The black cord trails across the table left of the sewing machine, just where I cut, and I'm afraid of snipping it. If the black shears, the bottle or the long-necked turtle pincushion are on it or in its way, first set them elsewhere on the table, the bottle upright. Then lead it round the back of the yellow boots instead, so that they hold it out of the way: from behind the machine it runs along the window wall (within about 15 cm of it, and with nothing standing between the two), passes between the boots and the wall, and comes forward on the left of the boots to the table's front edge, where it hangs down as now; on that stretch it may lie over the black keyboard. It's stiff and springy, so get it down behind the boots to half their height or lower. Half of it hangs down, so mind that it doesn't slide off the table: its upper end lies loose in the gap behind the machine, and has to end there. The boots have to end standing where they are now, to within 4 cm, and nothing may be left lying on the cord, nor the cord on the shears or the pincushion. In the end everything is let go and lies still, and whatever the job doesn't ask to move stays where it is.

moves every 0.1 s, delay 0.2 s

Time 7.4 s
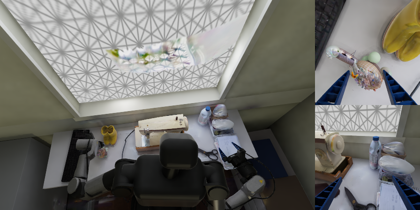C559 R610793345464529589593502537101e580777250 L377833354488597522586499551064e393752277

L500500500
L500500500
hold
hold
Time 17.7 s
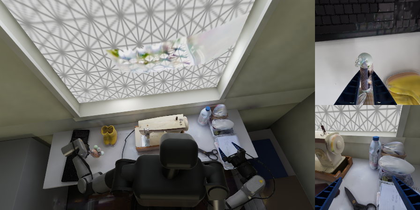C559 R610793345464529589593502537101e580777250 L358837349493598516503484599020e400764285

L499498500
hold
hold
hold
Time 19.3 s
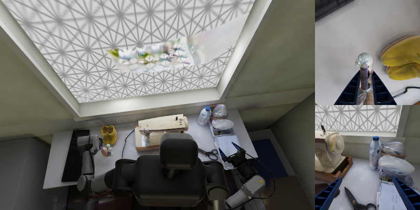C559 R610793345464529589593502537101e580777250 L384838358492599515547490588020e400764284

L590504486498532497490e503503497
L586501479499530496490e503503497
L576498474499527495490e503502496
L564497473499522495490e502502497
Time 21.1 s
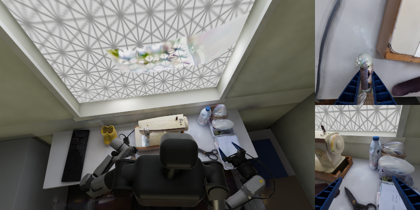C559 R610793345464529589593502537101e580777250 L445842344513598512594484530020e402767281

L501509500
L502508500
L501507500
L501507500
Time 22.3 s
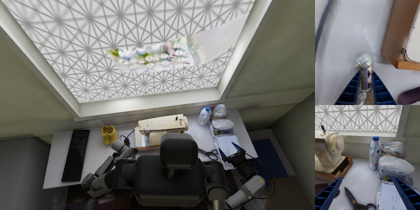C559 R610793345464529589593502537101e580777250 L445850344513598512594484530020e404768281

L501504500
L501504500
L502504500
L502504500
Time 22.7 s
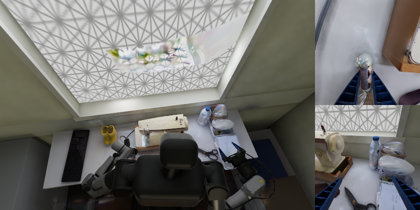C559 R610793345464529589593502537101e580777250 L445852344513598512594484531020e404769281

L502503501
L501503501
L501503500
L501502500
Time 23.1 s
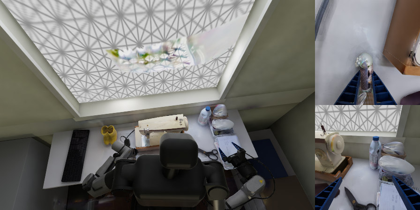C559 R610793345464529589593502537101e580777250 L445853344513598512594484530020e405769281

hold
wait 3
L501500500500500500527
L501500500500500500527
L500500500500500500520
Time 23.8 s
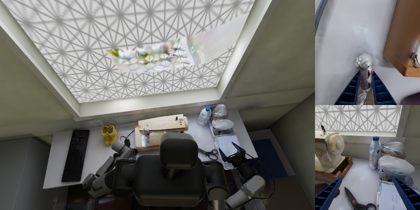C559 R610793345464529589593502537101e580777250 L445854344513598512594484530025e405769281

hold
hold
hold
hold
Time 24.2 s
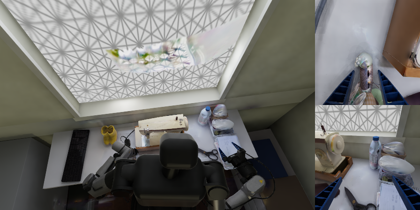C559 R610793345464529589593502537101e580777250 L445854344513598512594484530045e405769282

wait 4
L500494501
L499488501
L498485503
L498485503
L498487503
L494489502501501501500
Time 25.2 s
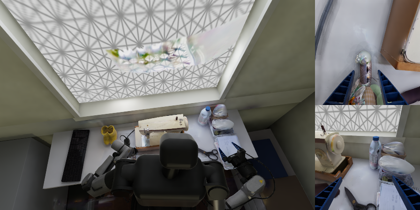C559 R610793345464529589593502537101e580777250 L445849344513598512594484530045e403768282

L489491500
L487493497501502501500
L487493497502503501500
L487492497502502501500
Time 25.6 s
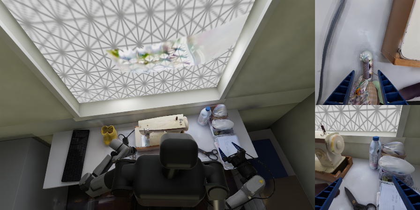C559 R610793345464529589593502537101e580777250 L441845345512598513595485529045e401765281

L487492497501502502500
L488493498501502502500e489485498
L488495496502503501500e489483496
L487497492501503501500
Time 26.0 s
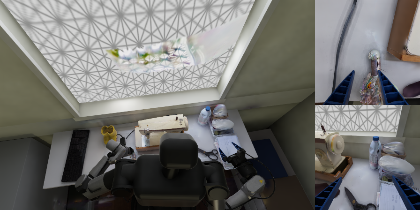C559 R610793345464529589593502537101e580777250 L436842344511598515596486525045e397760278

L487498491501503502500
L487497493502503502500
L487497492502503502500
L487497492502503502500
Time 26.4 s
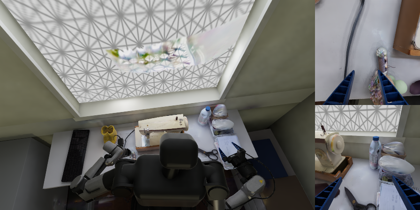C559 R610793345464529589593502537101e580777250 L431841341509598517597487521045e394754275

L487498492502503502500
L490498494
L494499491501502501500
L496500488501503501500
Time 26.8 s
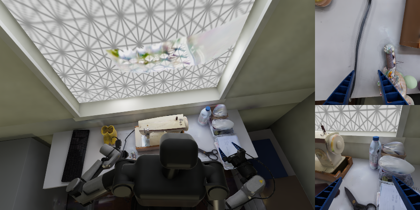C559 R610793345464529589593502537101e580777250 L427840339508598519598489517045e393750271

L495501485501503502500
L494500486502504502500
L495500485502504502500
L495501485502503502500
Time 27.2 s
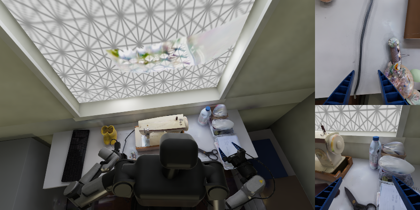C559 R610793345464529589593502537101e580777250 L424840333507597521599490512045e393746266

L495501486502503502500
L496501489
L498501489501502501500
L499501488502503501500
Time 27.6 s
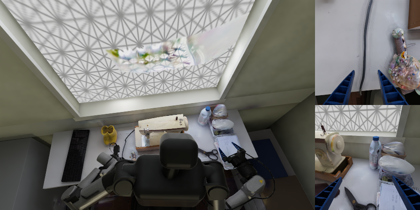C559 R610793345464529589593502537101e580777250 L422840328505597523599493508045e394742260

L499501485501503501500
L499501485501503501500
L499501487502503501500
L499501488501502501500
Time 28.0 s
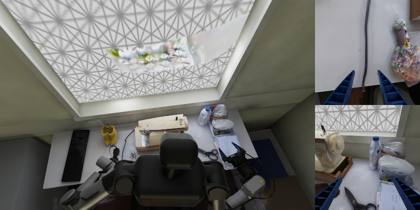C559 R610793345464529589593502537101e580777250 L421841323504597525600495503045e395739256

L499501489501501501500
L499501491501502501500
L499501491501502501500
L500500495
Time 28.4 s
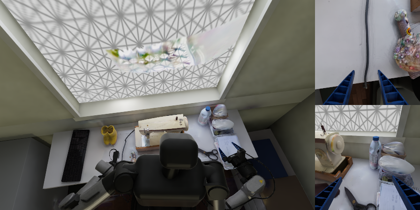C559 R610793345464529589593502537101e580777250 L421841319504596527600496501045e396736252

L501500495
L500500495501501500500
L500500494501502501500
L499500494
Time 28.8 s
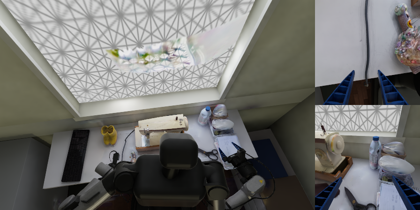C559 R610793345464529589593502537101e580777250 L420841316503596528600497499045e397735250

L500500495
L500501496501501500500
L500501497
L499501495
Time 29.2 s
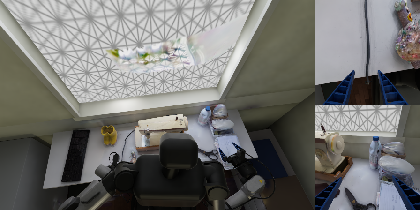C559 R610793345464529589593502537101e580777250 L420841315503596528600498497045e398733248

L500501495500501501500
L499501496
L501500496
L501500496501501500500
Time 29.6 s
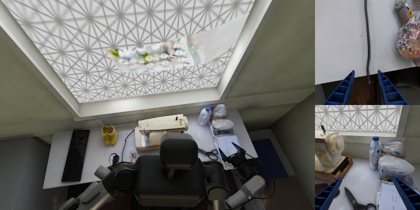C559 R610793345464529589593502537101e580777250 L420842313502596529600499496045e399733247

L500500496
L500500496
L499501496
L499501497501501501500
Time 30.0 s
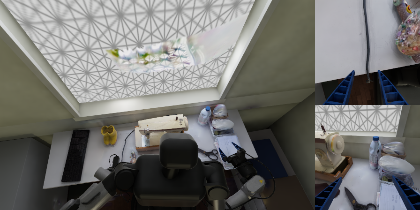C559 R610793345464529589593502537101e580777250 L420842311502595530600499495045e400732245

L499500497
L500500498
hold
hold
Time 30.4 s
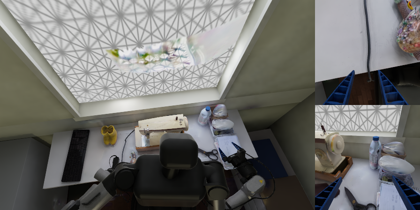C559 R610793345464529589593502537101e580777250 L419842310502595530600500495045e401732244

hold
L501505501501499500493
L501510501502498500493
L501512500502498499500
L500510500502498499500
L499509500
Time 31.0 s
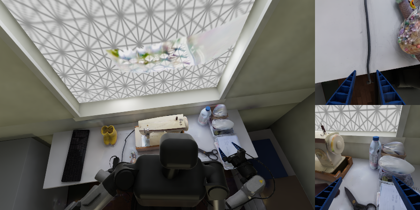C559 R610793345464529589593502537101e580777250 L420845311502595533600499496038e402734243

L500509500501499500500
L501507501e509510494
L501506500501498500492e509509493
L499505501501498500492
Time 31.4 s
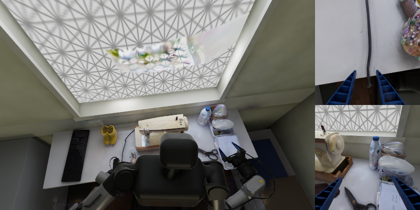C559 R610793345464529589593502537101e580777250 L420848311501594534600499497038e404737242

L500506500501499500500
L500506500
L500505499501499500500
L500504500e509507495
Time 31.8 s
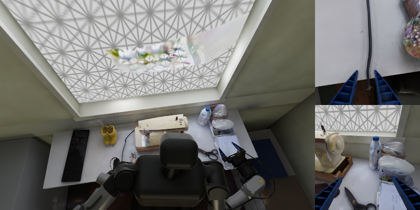C559 R610793345464529589593502537101e580777250 L420850311501593536600499499031e407740240

L501504499e509507495
L499504500501498500500
L499504501
L499504500
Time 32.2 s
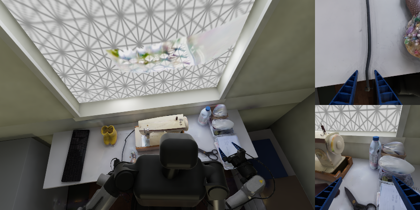C559 R610793345464529589593502537101e580777250 L420852311500593537600499500031e409742239

L500504500
L500504500501499500500
L501504500
L501504499
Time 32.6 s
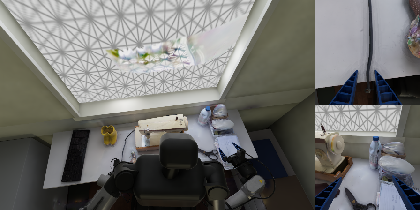C559 R610793345464529589593502537101e580777250 L420853311500593538600500501031e410743238

L500504500
L500504501501499500500e508506496
L500502500500499500469e508505496
L500501500500499500469
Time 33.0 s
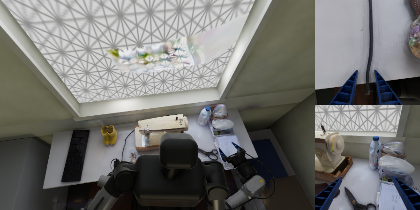C559 R610793345464529589593502537101e580777250 L420854312500592539600500502031e412745238

L499500500500500500484
hold
hold
hold
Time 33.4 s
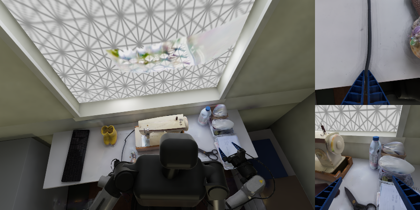C559 R610793345464529589593502537101e580777250 L420855311499592539600500503005e414746237

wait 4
L497498503e498500501
L490494511e492500507
L481486524500500502496e483499514
L476477537500501502496e475497522
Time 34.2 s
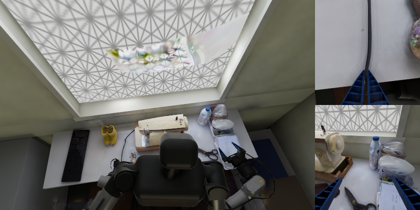C559 R610793345464529589593502537101e580777250 L418854313500593538600499503005e411745239

L475468548500503502496e470495529
L477458557501504502496e468492535
L484450559501505501496e468488539
L491443559501507501496e470484542
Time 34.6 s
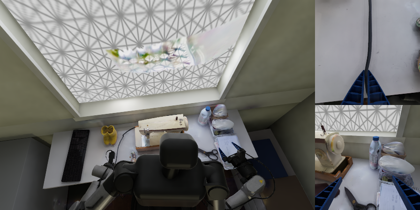C559 R610793345464529589593502537101e580777250 L408842329498593536600502501005e401743250

L499438555501509502496e473480543
L508437548501510502496e478478541
L513439538500510502496e482477538
L515445529499510503496e487477534
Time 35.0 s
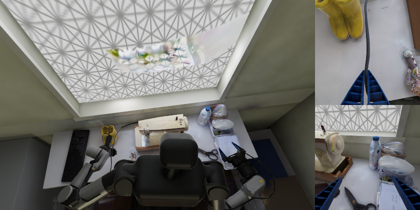C559 R610793345464529589593502537101e580777250 L407822348501593536600503492005e391737264

L515453520499509503496e491479528
L513465513500507503496e495484520
L508479507500504502496e497490511
L504492503e499496504
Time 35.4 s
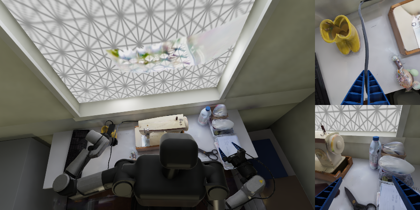C559 R610793345464529589593502537101e580777250 L412801358502594534598506479005e386728277

L501498501
hold
hold
hold
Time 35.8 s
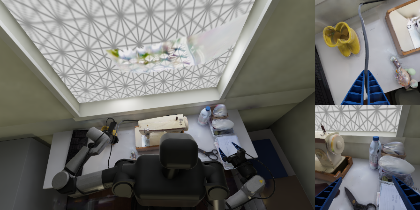C559 R610793345464529589593502537101e580777250 L414797360502594534597507476005e385726279

L498500502e500502500
L491501510501499501496e500505503
L481502520502499501496e500509507
L472503528503499502496e500512512
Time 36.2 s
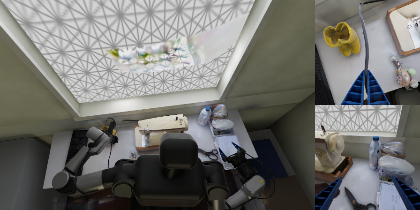C559 R610793345464529589593502537101e580777250 L412797361501594534597508477005e385727281

L465504533503498503496e501514517
L461506536502498503496e501515522
L459507538501498504496e502515527
L459508537501499505496e504513530
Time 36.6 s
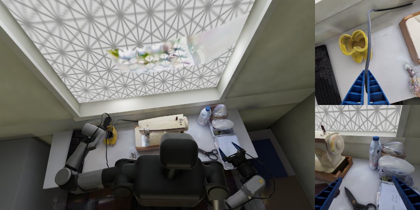C559 R610793345464529589593502537101e580777250 L398799374496593537597512478005e385732287

L461508535500500505496e505511532
L462508532498500505496e506509533
L466506528498501506496e507505533
L470503525498501506496e508502530
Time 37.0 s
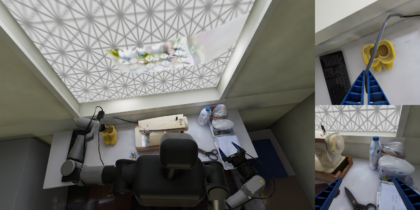C559 R610793345464529589593502537101e580777250 L381803388489593535596520478005e387736299

L474502520497501505496e508501528
L479500516497501504496e508499524
L486499511498501503496e506498517
L492499506499501502496e503499510
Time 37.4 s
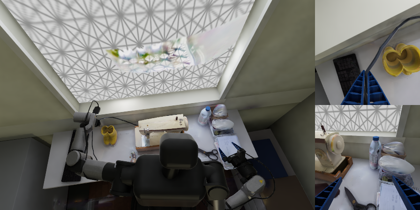C559 R610793345464529589593502537101e580777250 L370804395482593532594526476005e390737309

L497500503e502500504
hold
hold
hold
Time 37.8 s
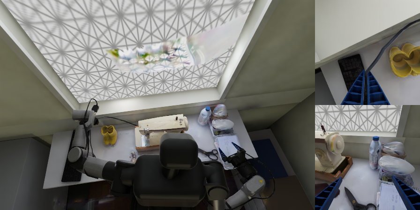C559 R610793345464529589593502537101e580777250 L367803397480593531593528475005e391736313

hold
hold
hold
hold
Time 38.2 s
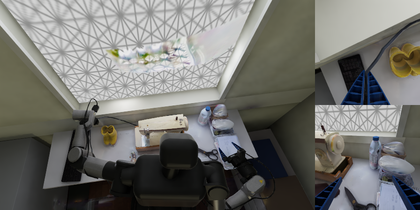C559 R610793345464529589593502537101e580777250 L367803397480593531593528475005e391736313

hold
hold
hold
hold
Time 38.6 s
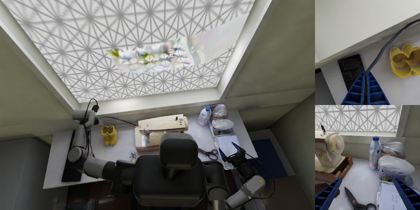C559 R610793345464529589593502537101e580777250 L367803397480593531593528475005e391736313

hold
hold
hold
hold
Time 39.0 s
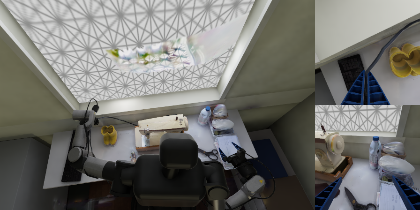C559 R610793345464529589593502537101e580777250 L367803397480593531593528475005e391736313

hold
hold
hold
hold
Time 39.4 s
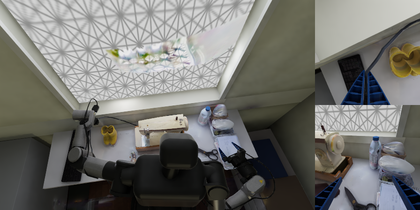C559 R610793345464529589593502537101e580777250 L367803397480593531593528475005e391736313

hold
hold
hold
hold
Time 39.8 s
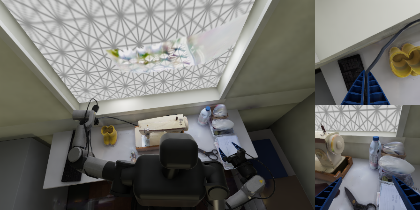C559 R610793345464529589593502537101e580777250 L367803397480593531593528475005e391736313

hold
hold
hold
hold
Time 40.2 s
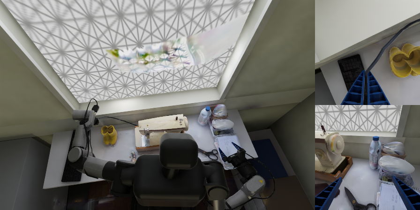C559 R610793345464529589593502537101e580777250 L367803397480593531593528475005e391736313

hold
hold
hold
hold
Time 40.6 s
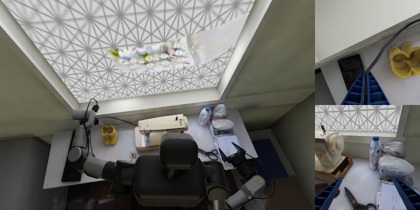C559 R610793345464529589593502537101e580777250 L367803397480593531593528475005e391737313

hold
L499511499500499499496e501505499
L494539495502495496496e503518495
L488572484504489494496e506532489
L483594467503485493496e509541482
L483596453502484494496e511541479
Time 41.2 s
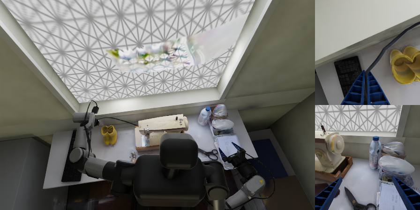C559 R610793345464529589593502537101e580777250 L364818397482592535595525483005e393743311

L485582450501486496496e511535478
L490553462500490498496e508522484
L495521482500496499496e503508492
L499503496
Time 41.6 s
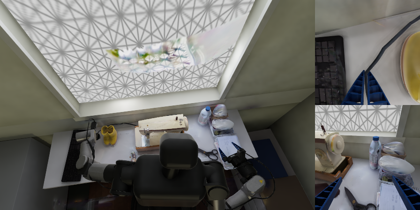C559 R610793345464529589593502537101e580777250 L359848381482592534598519500005e396755305

hold
hold
hold
hold
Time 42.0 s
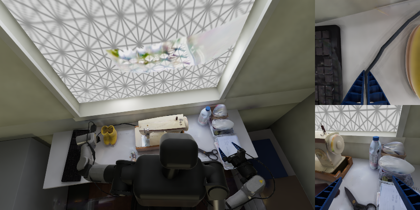C559 R610793345464529589593502537101e580777250 L358851379482592534598519502005e397757304

hold
hold
hold
hold
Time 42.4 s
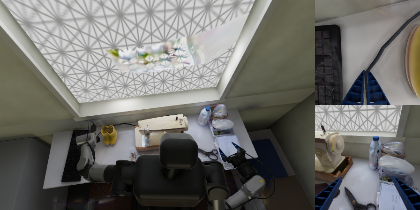C559 R610793345464529589593502537101e580777250 L358851379482592534598519502005e397757304

hold
hold
L499500500500500500536
L499500500500500500536
L499500500500500501526
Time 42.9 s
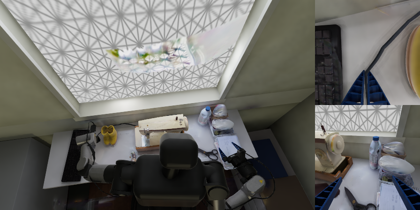C559 R610793345464529589593502537101e580777250 L358851379482592534598519502014e397757304

L500500500500500500507
hold
hold
hold
